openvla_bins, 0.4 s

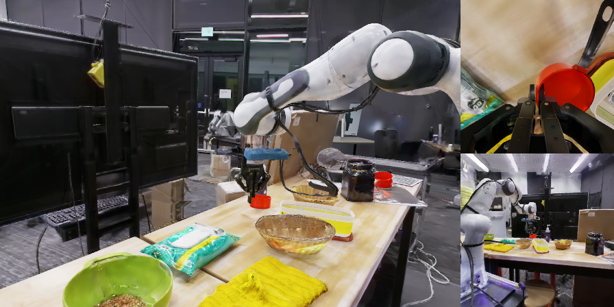R 71 152 955, -3 99 11, 94 -1 33, 5. Camera 420, 3 -98 -18

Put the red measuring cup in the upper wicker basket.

129 127 128 128 128 128 0
